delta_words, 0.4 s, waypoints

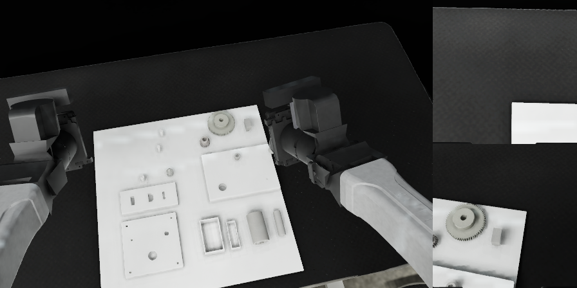R 117 670 337, -30 69 66, 93 5 37, 13. L -275 670 326, -14 69 71, 98 -1 21, 8. Camera 763, 0 89 46, 100 0 0

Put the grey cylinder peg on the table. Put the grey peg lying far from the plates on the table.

R right 163 up 9 away 87 tipaway 2 cw 22 tipright 3 close 13 L left 103 down 12 near 47 tipnear 1 ccw 1 tipleft 2 close 8
